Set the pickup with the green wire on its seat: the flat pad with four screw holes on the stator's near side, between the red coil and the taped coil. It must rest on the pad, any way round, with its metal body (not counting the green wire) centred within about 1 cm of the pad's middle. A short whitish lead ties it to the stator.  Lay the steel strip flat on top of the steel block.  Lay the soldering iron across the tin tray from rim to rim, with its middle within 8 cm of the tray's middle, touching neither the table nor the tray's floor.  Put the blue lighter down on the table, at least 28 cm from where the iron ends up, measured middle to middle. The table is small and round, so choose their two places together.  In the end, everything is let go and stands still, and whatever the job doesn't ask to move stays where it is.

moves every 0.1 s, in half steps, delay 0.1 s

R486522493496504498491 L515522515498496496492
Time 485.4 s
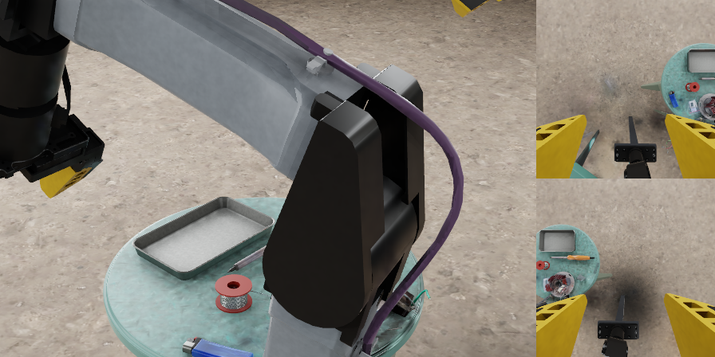C528 R572588534464588531567501574093 L443590399467589531568499574093

R475544484492508494491 L530542530494494492492
R463562478488512491495 L544560541493490488500
R473542488494512496500 L531538526496486494500
R474538494496516496490 L525534522496480498492
R470544496496518496490 L527536526496478498492
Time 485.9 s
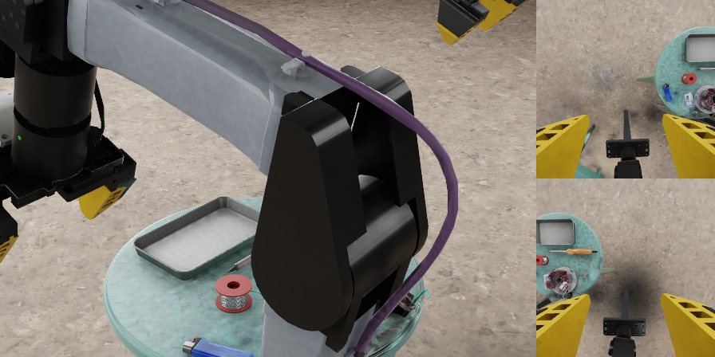C528 R568598529470592525568503573082 L450600405476593527569496573084

R461558488492518494495 L536550534494478496500
R470546494494516494500 L527536524498480498500
R470546496494518494491 L521538523498478498493
R468548494494518494491 L524544528496476498493
R463562488492518492495 L534556538492478494500
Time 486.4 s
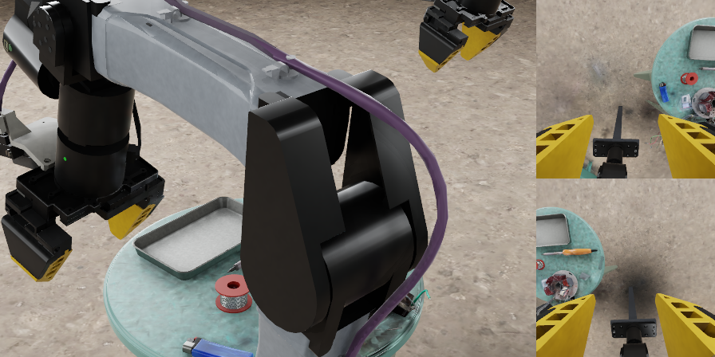C528 R562608526476595521573503568069 L457609411480595522564496577074

R470550492494516494500 L524546529494482494500
R470550492494518494490 L520550527492478494492
R468550492494518494490 L524554529492478494492
R463562486490518491495 L536564538490480491495
R473552490492514492500 L526552528492482494500
